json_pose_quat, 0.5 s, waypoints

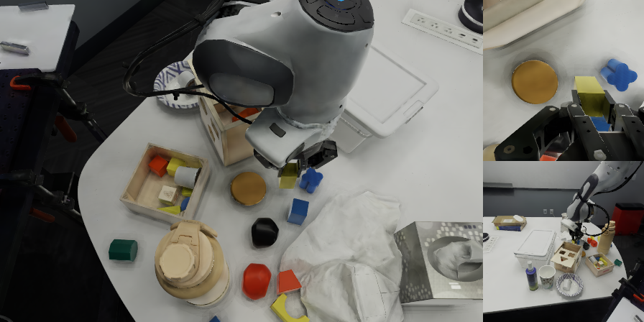R 631 -82 93, 1 1 -100, 100 -8 1, 29. Camera 530 -327 612, 2 46 -89, 100 -6 0
{"arm": {"position": [0.631, -0.082, 0.093], "rotation": [0.000, 0.734, 0.679, 0.007], "gripper": 0.029}}

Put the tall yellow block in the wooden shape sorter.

{"arm": {"position": [0.593, -0.042, 0.229], "rotation": [-0.034, 0.637, 0.768, -0.050], "gripper": 0.000}}
